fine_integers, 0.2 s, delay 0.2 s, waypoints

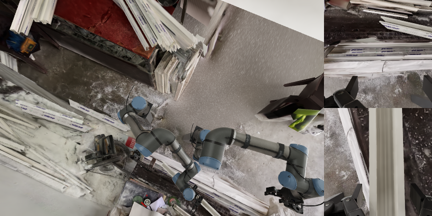R 459 419 37, 9 31 -95, 96 -27 0, 68. L 195 759 439, 48 -1 -87, 0 -100 1, 87. Camera 194 2 1518, -18 -9 -98, -45 89 0
45852,41916,3657,-23254,-17600,-3928,6849,19546,75871,43941,30360,-37,7839,8743

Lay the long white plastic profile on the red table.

45872,41990,3501,-23306,-17544,-3953,5093,19554,75855,43913,30364,-14,7839,8745
